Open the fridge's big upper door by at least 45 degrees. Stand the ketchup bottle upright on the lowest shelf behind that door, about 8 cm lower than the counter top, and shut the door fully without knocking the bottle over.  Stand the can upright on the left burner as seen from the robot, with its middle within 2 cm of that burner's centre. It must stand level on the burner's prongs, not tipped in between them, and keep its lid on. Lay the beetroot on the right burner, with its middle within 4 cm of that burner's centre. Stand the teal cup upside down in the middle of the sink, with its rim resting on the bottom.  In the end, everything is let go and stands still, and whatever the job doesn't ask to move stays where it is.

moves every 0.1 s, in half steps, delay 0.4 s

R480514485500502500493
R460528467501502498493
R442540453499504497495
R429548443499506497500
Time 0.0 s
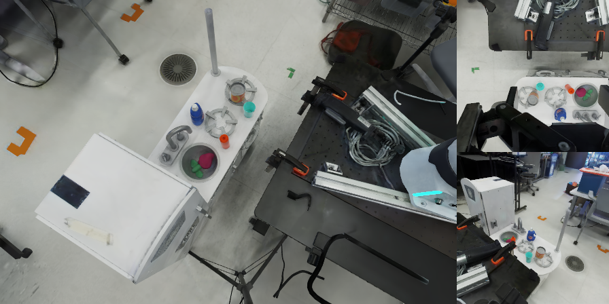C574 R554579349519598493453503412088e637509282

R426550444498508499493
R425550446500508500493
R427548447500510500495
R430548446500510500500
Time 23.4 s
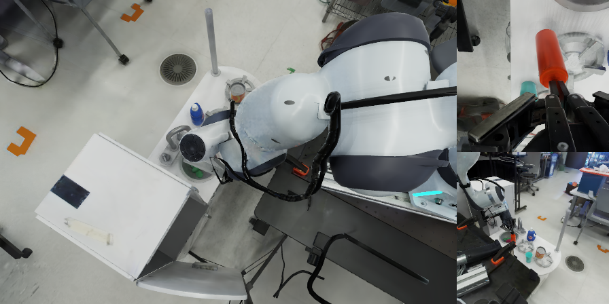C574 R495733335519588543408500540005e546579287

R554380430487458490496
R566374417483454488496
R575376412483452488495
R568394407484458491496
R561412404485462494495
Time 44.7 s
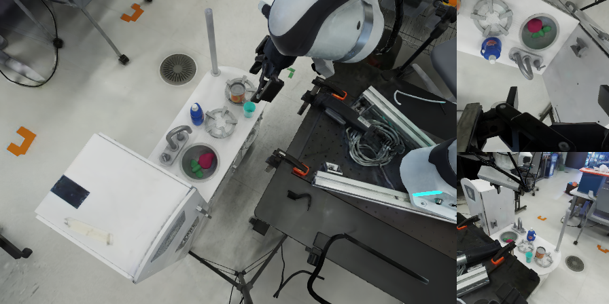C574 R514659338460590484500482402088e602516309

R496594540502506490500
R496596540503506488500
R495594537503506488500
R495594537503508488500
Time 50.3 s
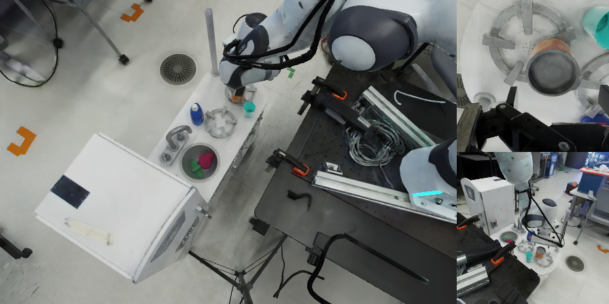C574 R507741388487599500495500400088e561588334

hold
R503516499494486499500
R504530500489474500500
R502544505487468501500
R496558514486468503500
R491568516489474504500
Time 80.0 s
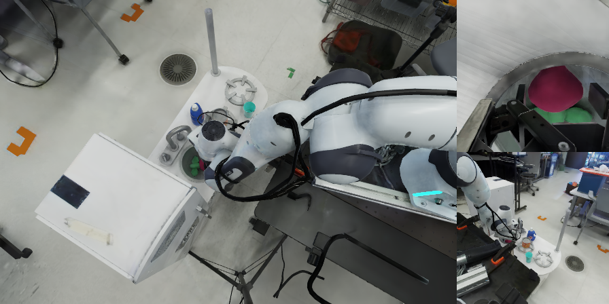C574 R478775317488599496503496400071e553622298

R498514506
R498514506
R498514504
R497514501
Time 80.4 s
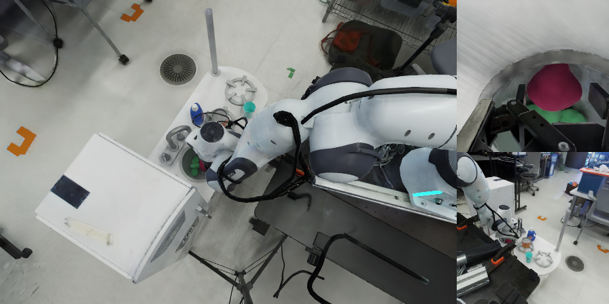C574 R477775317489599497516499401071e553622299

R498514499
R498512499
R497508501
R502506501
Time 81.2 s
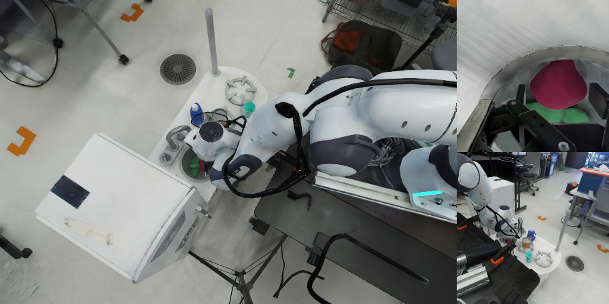C574 R476775318488599498517500401071e555624301

R512510497
R508506497
R505504498
R503502499
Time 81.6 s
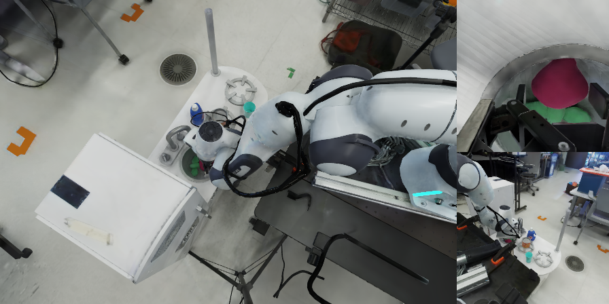C574 R476775318488599498516500401071e555624302

hold
hold
hold
R497496501
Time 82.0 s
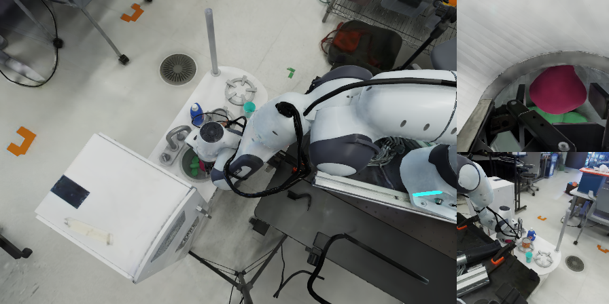C574 R477776318489599497517499401071e555625302

R495496502
R495496502
R493494501
R493494501
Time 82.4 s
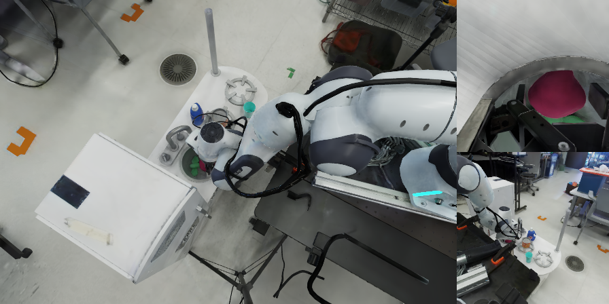C574 R478777318489599497517499401071e555625302

R490494502
R490494502
R490494502
R490494502
R490494502
R492492503501500503482
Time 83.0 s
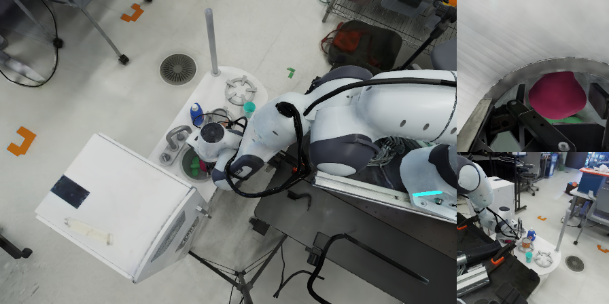C574 R478777318490599497517499401071e555625302

R493492501501500503482
R495494502500500500485
R497496501500500500494
hold
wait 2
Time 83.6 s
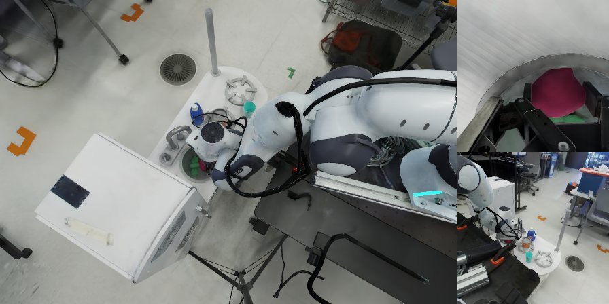C574 R477777318488599497517499401056e555625302

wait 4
R503478499
R504456500
R503438499
R504426500
R507434499
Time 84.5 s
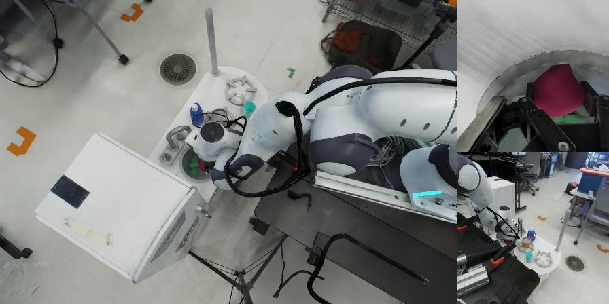C574 R477776318488599498517500401053e555624302

R512446498
R514466497
R513482499
R511492500
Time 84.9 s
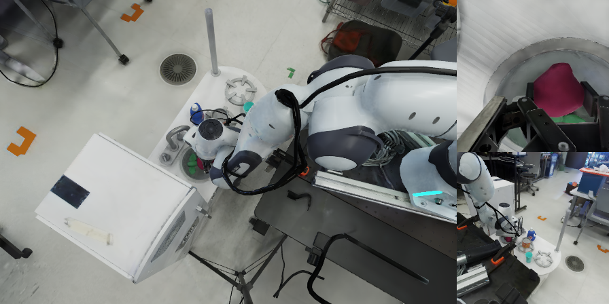C574 R476769318488599498516500401053e552617303

R506496501
R504498502
hold
hold
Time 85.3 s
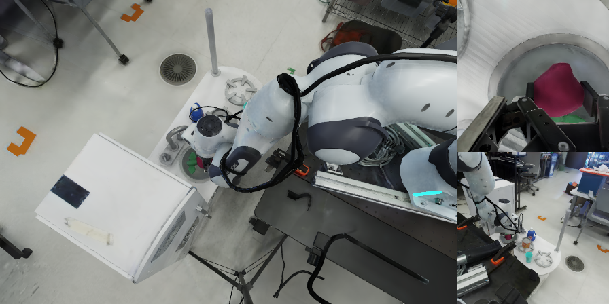C574 R477764318489599497516499401053e550610304

hold
hold
hold
hold
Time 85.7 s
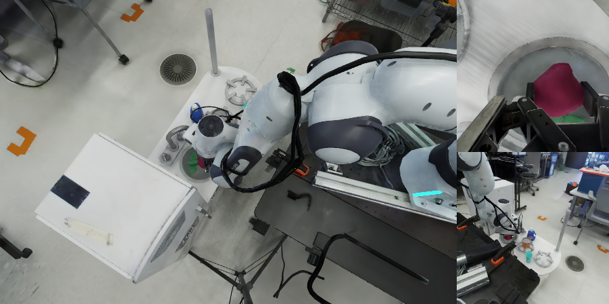C574 R477764318489599497516499401053e550609304

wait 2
R510462511501498492500
R521424522505496483500
R540394539509496469500
R555376554514494458500
R569370562517496451500
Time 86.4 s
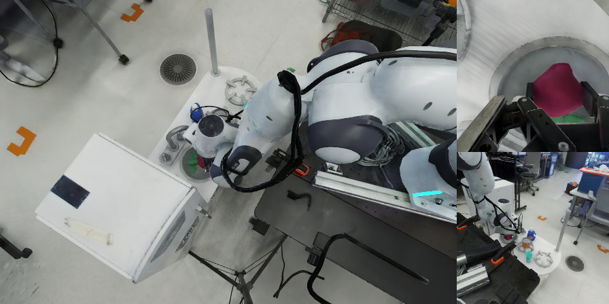C574 R477763318489599497516499401053e550607304

R575372563520496448500
R578382562518498449500
R575394563515498454500
R567418568504498465500
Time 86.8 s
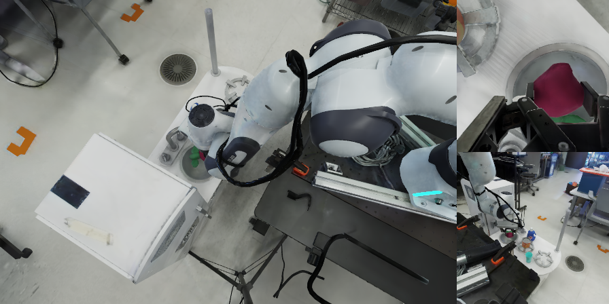C574 R481751324501600500520500402053e548596303

R559438571496500474500
R550466576480498487500
R543484582467498497500
R537498581456500505500
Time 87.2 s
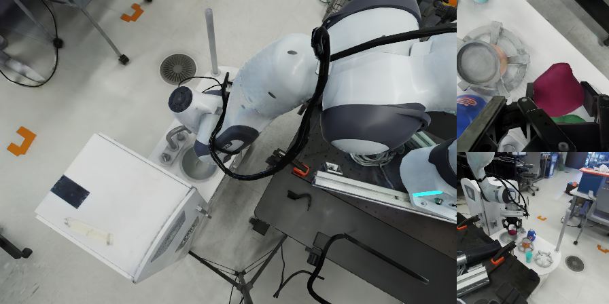C574 R491735333525597506523500403053e547582302

R528502577450502509500
R519504573448502510500
R509506571447502512500
R499518569452500516500
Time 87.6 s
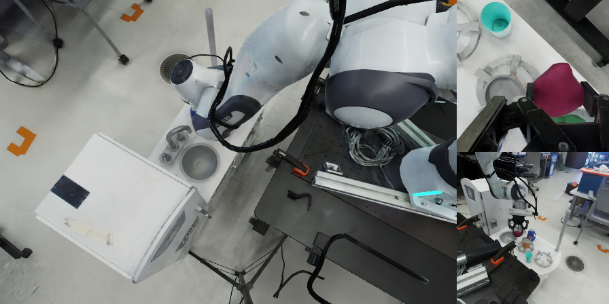C574 R501729346532595499524491403053e550578310

R494530569457496519500
R490544568468490523500
R489554567475484528500
R485562565486478533500
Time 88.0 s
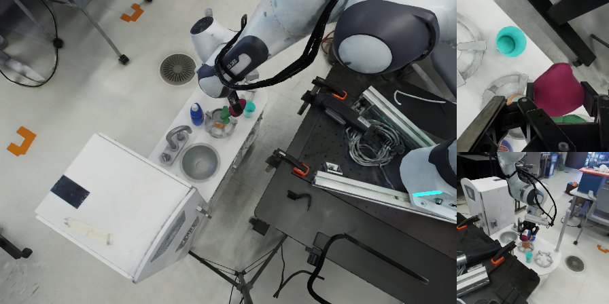C574 R509728359529593476524468408053e559580329

R482566566493474536500
R483568571500472541500
R484568574503470543500
R487568577505468544500
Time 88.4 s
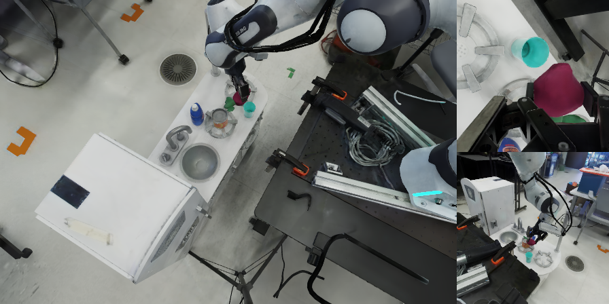C574 R513731371521591464534458416053e566588340

R490568579506468542500
R491566577507470540500
R492564570507474535500
R489556556505480528500
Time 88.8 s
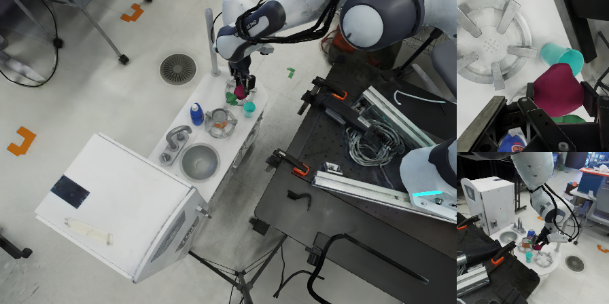C574 R514739381509593465553466423053e572595345

R487554546503484523500
R482550536505488519500
R483548530504490515500
R486542522504492511500
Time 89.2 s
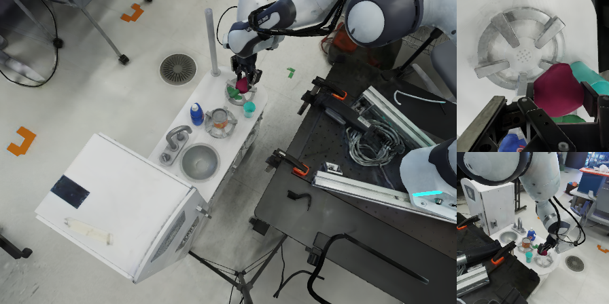C574 R515746391497595468569479431053e578602349

R486540518503496508500
R488538512502498505500
R489536510
R492534508
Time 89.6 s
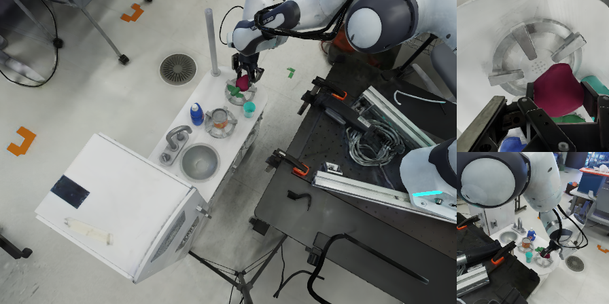C574 R515750396491594468575485435053e581610350

R491532505
R492530503
R493526501
R491520501
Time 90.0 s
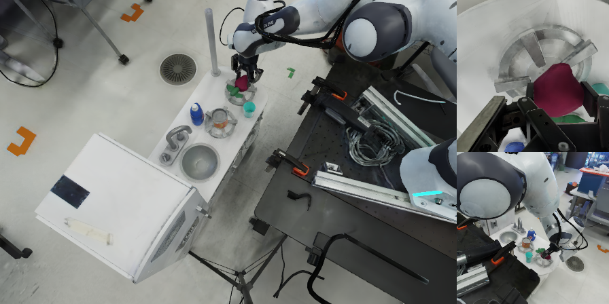C574 R515754397489595469576488436053e582615349

R492516499
R492514499
R493512497
R493512495
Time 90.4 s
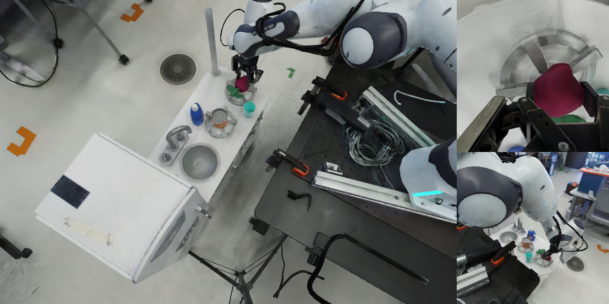C574 R515756398488594469575488435053e583619347

R490510502
R490502513
R489492521
R495494517
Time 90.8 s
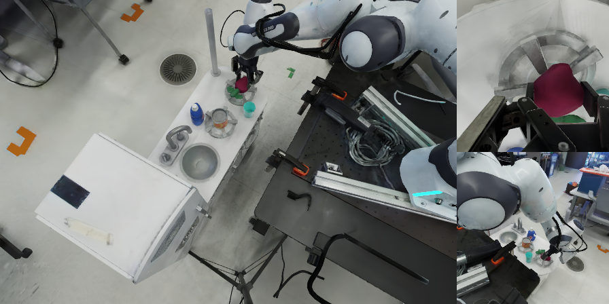C574 R515757397489594468576487436053e583621347

R500496511
R503502503
R505504498
R506504496
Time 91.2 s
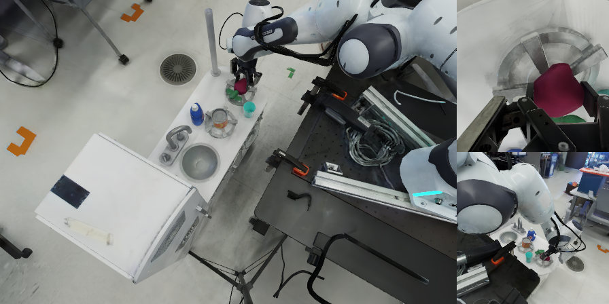C574 R513758397489594469576488437053e582623345

R504504495
hold
hold
hold
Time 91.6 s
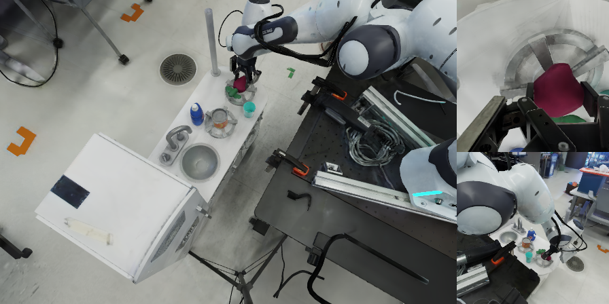C574 R513758398488595469576489436053e583624345

R501496503499498502521
R501496503499498502521
R499496502499500502518
R497494503499500502509
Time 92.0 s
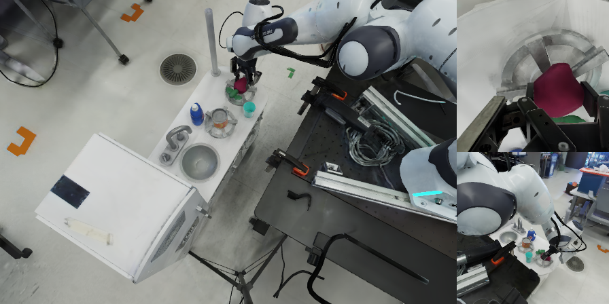C574 R513758398489594469576488436053e583624345

R494492504
R494492504
R496492505
R497492503
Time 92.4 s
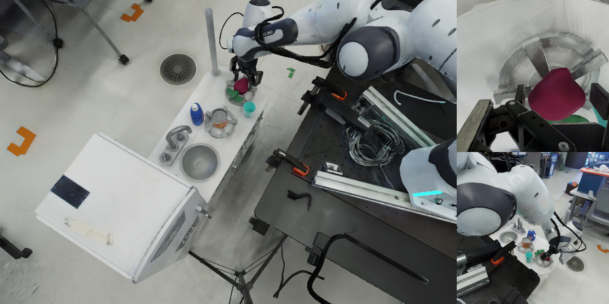C574 R514759397489594469577488437074e583624345

R497494501
R497496501
hold
R501470498
